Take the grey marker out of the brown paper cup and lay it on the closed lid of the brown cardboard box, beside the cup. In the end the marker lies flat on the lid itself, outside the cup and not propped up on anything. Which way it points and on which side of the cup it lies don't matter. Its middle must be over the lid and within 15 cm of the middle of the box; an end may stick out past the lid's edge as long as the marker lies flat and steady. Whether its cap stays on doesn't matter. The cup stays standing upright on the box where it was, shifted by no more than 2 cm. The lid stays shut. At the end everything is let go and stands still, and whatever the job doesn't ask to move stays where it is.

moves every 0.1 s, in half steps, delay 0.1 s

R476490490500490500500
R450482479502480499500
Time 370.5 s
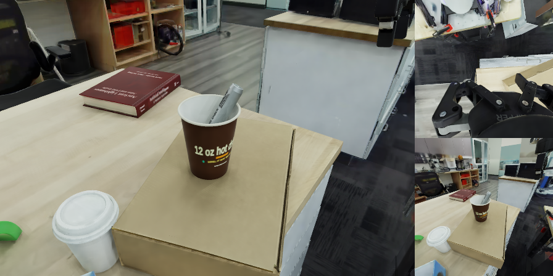C534 R578539373510598485432495427087e677449332

R408468461502460499500
R374460448503446498500
R351460440502436496500
R341462440503432493500
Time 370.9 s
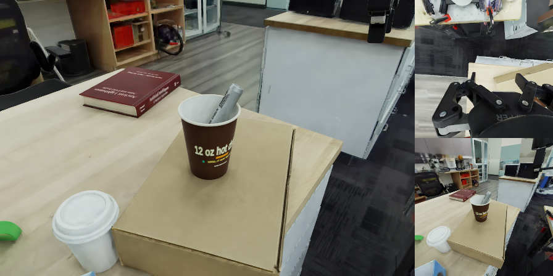C534 R566535367510599489446496416087e671448335

R339470444501430492500
R335476446501430492500
R334486447503430490500
R333492446504430492500
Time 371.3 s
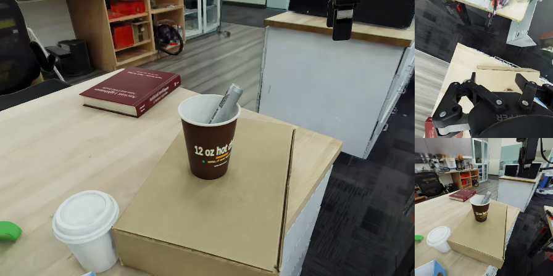C534 R543530357513599495477498403087e652447341

R331500444504430492500
R330506442503430493500
R353508453501440492500
R375508464501450492500
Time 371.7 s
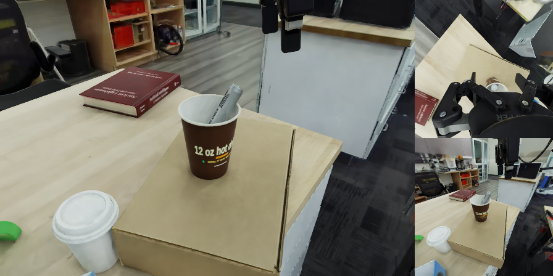C534 R520531348514599502511501401087e631451344

R418504482501468494500
R452498495499480496500
R478490504500490497500
R492486506500494497500
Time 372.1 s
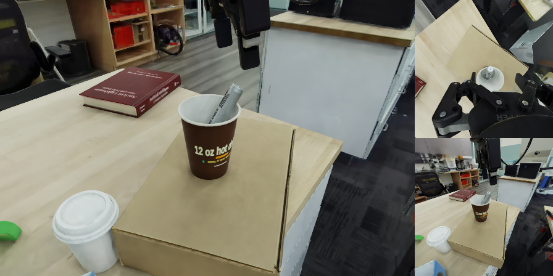C534 R508534344516599504526500404087e617457346

R499486506
R501488504
R501494504
hold
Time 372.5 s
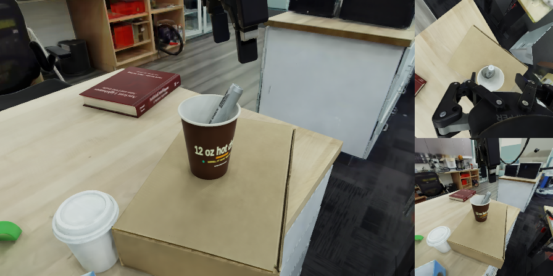C534 R508532344516599505528500404087e616458346

hold
hold
hold
hold
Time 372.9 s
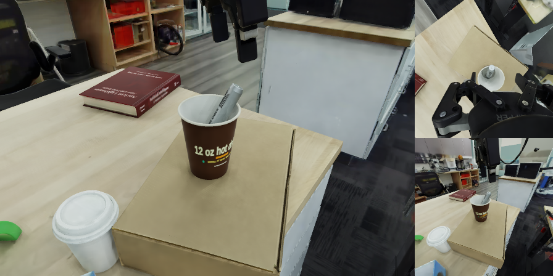C534 R507532345517598505529500404087e616458346

hold
hold
R501514502502500496493
R502530503504498492493
R502558503505498486483
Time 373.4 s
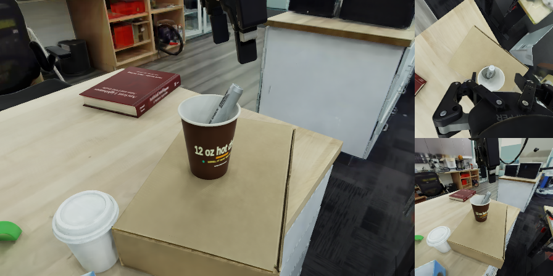C534 R508533345518598506529500404082e615459346

R500578503506498481488
R497574500504498482486
R494564499504500485495
R493540497503500490495
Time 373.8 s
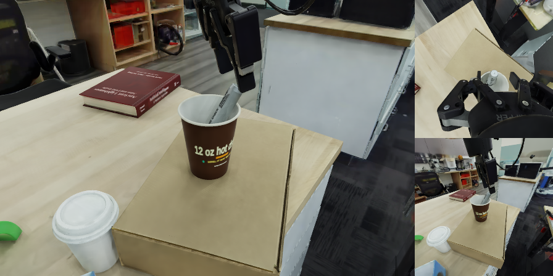C534 R509542345526596509531500405064e610462346

R494520499504502495500
R496506498503502498460
R498498497502504499460
R498496497503504500460
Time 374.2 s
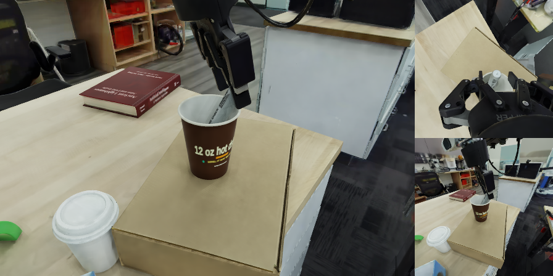C534 R508547346529595510532500405055e606465347

R499498498503504500460
R499500498503504500460
R500502497502504499470
R499502498500504500479
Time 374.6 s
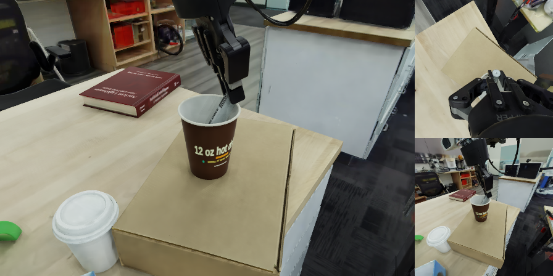C534 R508546345529595510532500405020e606465347

R499502498500504500479
R500502500500502500479
hold
hold
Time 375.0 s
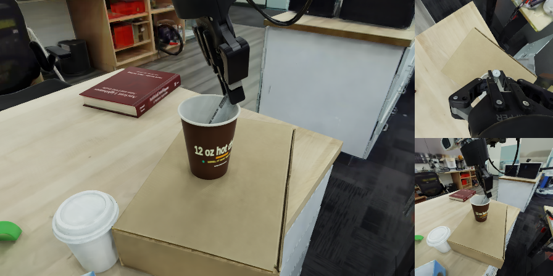C534 R508546345529595510531500405020e606465346

hold
hold
R503492500
R507482503
R515454504
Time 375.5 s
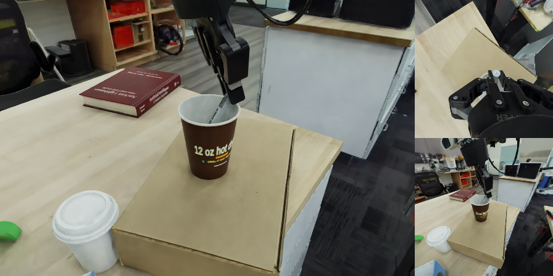C534 R508546345529595510531501405020e606465346

R522430504
R535402504498500504490
R544384506497498507490
R560386508492498520490
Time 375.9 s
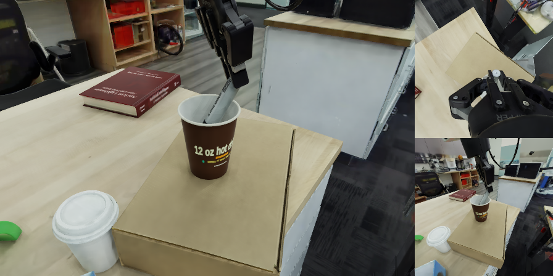C534 R510539347529595511529502404020e609463346

R575394512488496531490
R584420518485496538490
R590446522485496541490
R576476517489494530490
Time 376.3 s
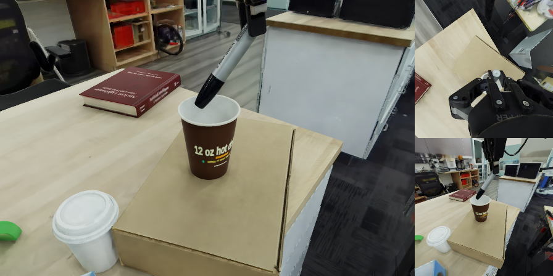C534 R514523348517598506528501404020e622455345

R561498510494494519490
R541512502498494511490
R525518497497494507490
R516516498498494504490
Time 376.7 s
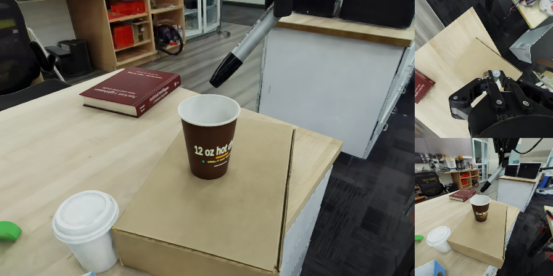C534 R521520350508600503528501404020e635449343

R512510499498494504490
R512504499498494504490
R512500499
R510498497
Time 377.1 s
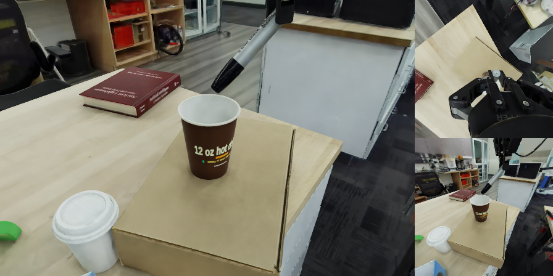C534 R522521350507600502530500405020e637449343

R505500496
hold
R496502498
R496502501
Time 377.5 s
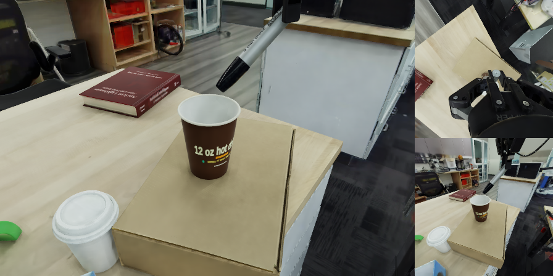C534 R523521349506600502531500405020e640448343

R494502502
R494500502
R496500501
R494500499
R494500499
R494500499
R494500499
R494498499
R494498499
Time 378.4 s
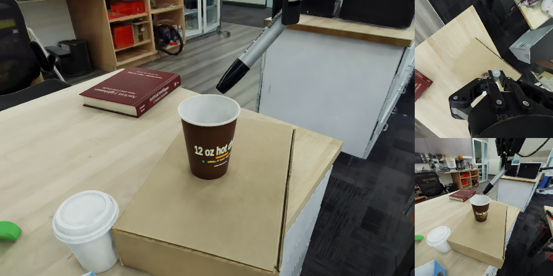C534 R523522349506600502531500405020e639448343

R497496500
hold
hold
hold
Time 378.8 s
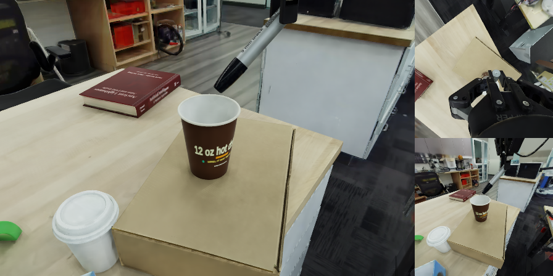C534 R523521349506600502531500405020e639448343

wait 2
R499498513497498510490
R499496526492496520490
R493500549484492539490
R503506572477488554490
R511524583476486562490
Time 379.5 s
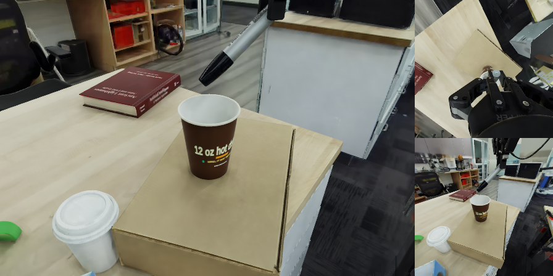C534 R518521352495600496533498406020e641448343

R520542586476486566490
R523578577478488568490
R522608568478488568490
R521640556482490557490
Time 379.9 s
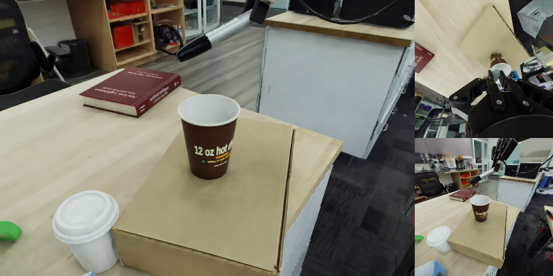C534 R514526364463591479541496409020e651447343

R518660546486490549490
R515672531495494531490
R509678523502496516490
R505660514506498505490
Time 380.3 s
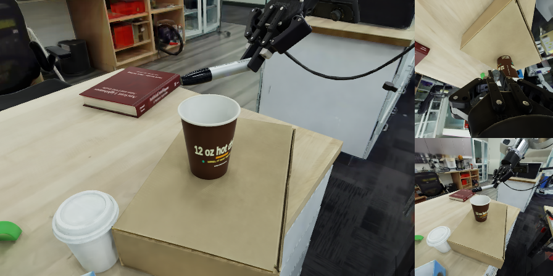C534 R515548371444577469546497411020e648447347

R501638509506498501490
R501602509506500501490
R500574510
R498542511506500501490
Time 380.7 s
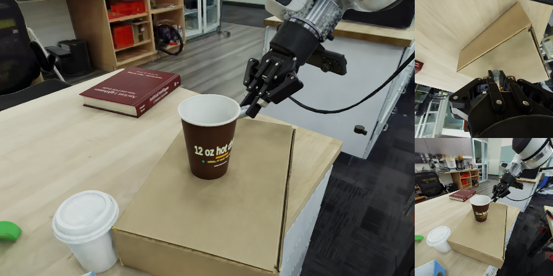C534 R516569371444576468546497411020e635450349

R497524510
R499510508
R500504507
R502502506
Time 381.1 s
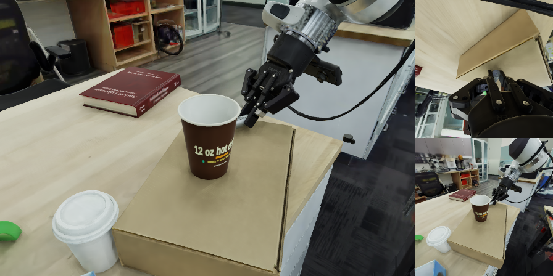C534 R515573372444577469547498412020e632451350

R504502505
R504502505
R504504505
R505504504
R505504504
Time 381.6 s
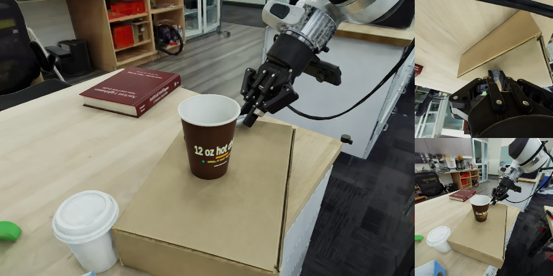C534 R515573372444577470546499411020e631451350

R507502503
R506502501
R506502501
R507502500
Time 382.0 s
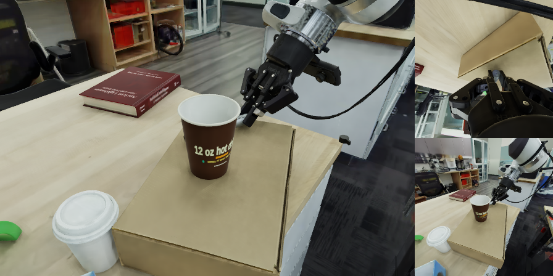C534 R515573372443577470546500411020e631451349

R507502500
R506502498
R506502498500500500529
R506502498500500500529
R506502498500500500529
R502498499500500500520
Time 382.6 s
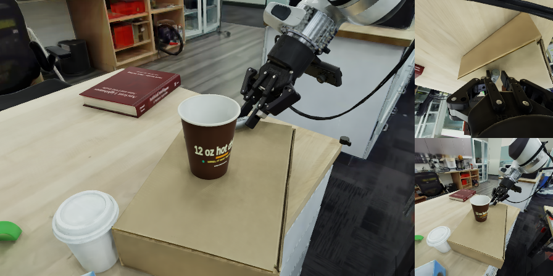C534 R516574373444577471546500411034e631451349

R496492498500500503511
R494490499
R494492499
R496492498
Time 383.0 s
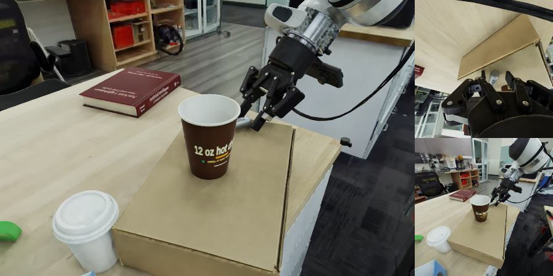C534 R516574373443577471546500411050e631451349

R496494498
R497496500
hold
hold
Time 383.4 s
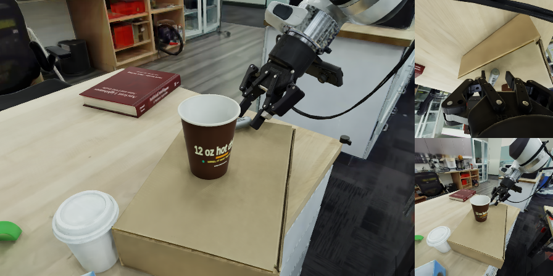C534 R516573373443577471546500411050e632451349

hold
R502484499499500498506
R503466500499500498506
R511432505499500498516
R520404508499500498512
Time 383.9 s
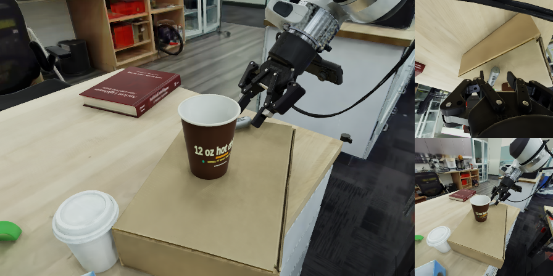C534 R515571373443577471546501411057e634450349

R534388513498502497521
R547382513496502498512
R555394515495502496519
R558408515494502495510
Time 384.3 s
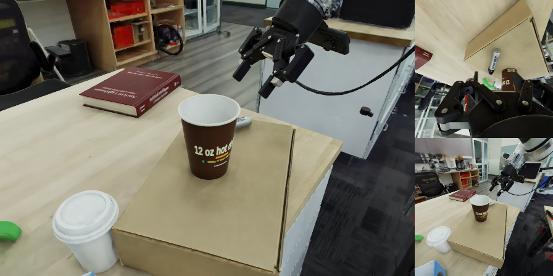C534 R516555375441576472547503412079e644448348

R549446509495502494508
R538476505495502494500
R527500500497500492500
R522512499496500491500
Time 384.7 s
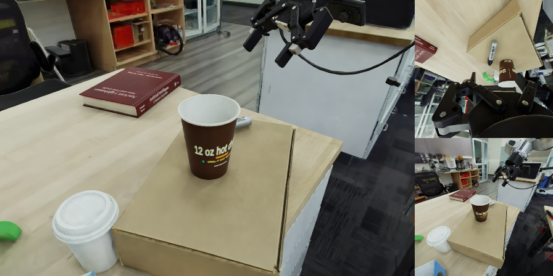C534 R520544376440575471546503411088e654446347

R517514503499502491500
R515512504497502492500
R511508505498502494500
R508504504
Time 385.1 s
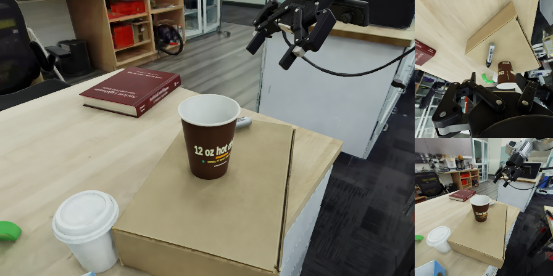C534 R522546376442576471546501411088e654446346

R504500502
hold
hold
hold
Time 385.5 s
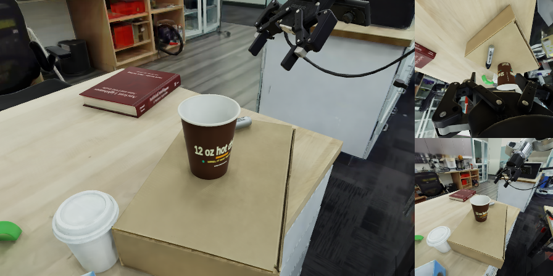C534 R523546376443577471546500411088e654446346

hold
hold
hold
hold
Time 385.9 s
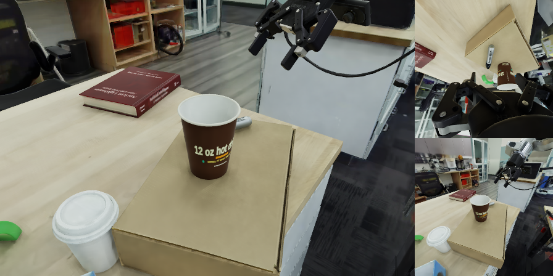C534 R523546376443577471546500411088e655446346

hold
hold
hold
hold
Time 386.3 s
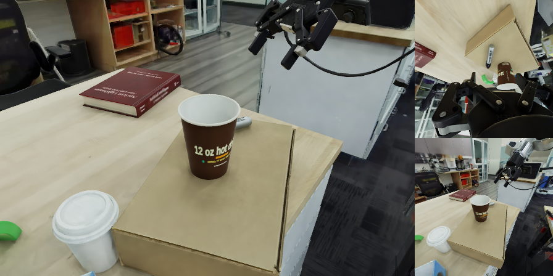C534 R523546376443577471546500411088e655446346

hold
hold
hold
hold
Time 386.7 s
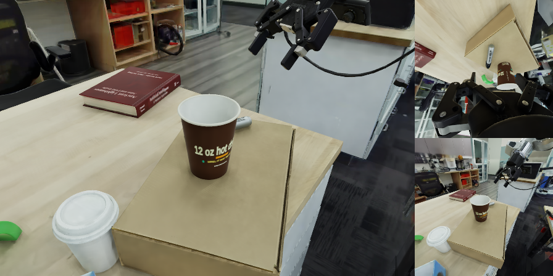C534 R523546376443577471546500411088e655446346

done
